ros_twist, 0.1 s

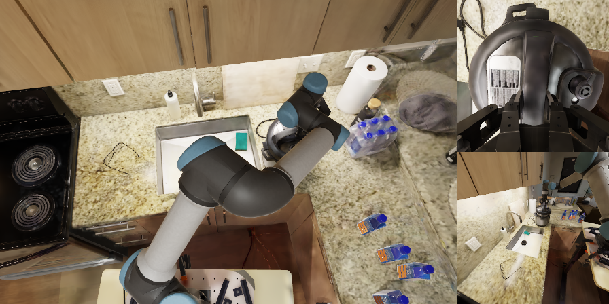R 655 -413 481, -1 1 -100, -96 -28 1, 28. Camera 39 -131 1501, 45 0 -89, -1 -100 0

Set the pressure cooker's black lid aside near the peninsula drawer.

twist: {linear: {x: 0.002, y: -0.002, z: 0.004}, angular: {x: 0.00, y: 0.00, z: 0.00}}
gripper: {position: 0.000}
